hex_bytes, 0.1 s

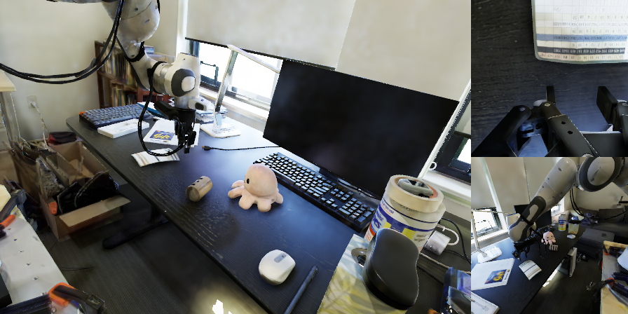R -142 430 940, 0 100 1, -59 0 81, 49. Camera 459, 6 42 90, 99 -15 0

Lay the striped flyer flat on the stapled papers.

80180180580080080072B
